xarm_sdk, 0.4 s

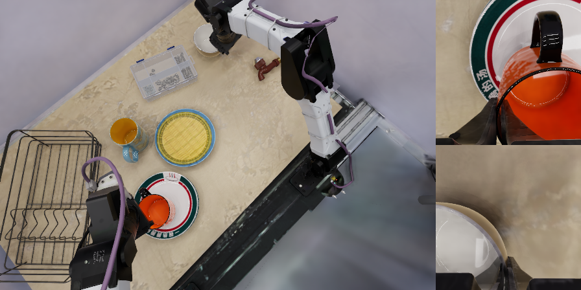R 507 -370 51, 22 -40 -89, -98 -7 -21, 5. L 255 178 123, 37 -5 -93, -19 -98 -3, 4. Camera 139 -1 767, 18 -16 -97, -69 -72 -1
right.set_servo_cartesian([507.5, -369.5, 50.8, -166.7, -23.8, -91.2])
right.set_gripper_position(48)
left.set_servo_cartesian([254.8, 177.8, 122.8, -178.2, -22.0, -11.7])
left.set_gripper_position(38)

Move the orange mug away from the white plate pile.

right.set_servo_cartesian([504.6, -372.3, 46.1, -167.5, -24.1, -91.3])
right.set_gripper_position(0)
left.set_servo_cartesian([261.7, 174.0, 145.1, -179.1, -25.0, -11.4])
left.set_gripper_position(0)
